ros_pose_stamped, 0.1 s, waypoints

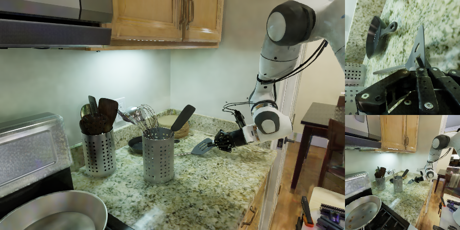R 557 -260 44, 85 31 -42, -26 -45 -85, 3. Camera 119 559 493, 60 -74 -32, -77 -63 1
pose: {position: {x: 0.5565, y: -0.2603, z: 0.0443}, orientation: {x: -0.763, y: 0.357, z: -0.380, w: 0.381}}
gripper: {position: 0.0031}

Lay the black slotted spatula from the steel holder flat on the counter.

pose: {position: {x: 0.5563, y: -0.2623, z: 0.0420}, orientation: {x: -0.765, y: 0.352, z: -0.385, w: 0.377}}
gripper: {position: 0.0004}
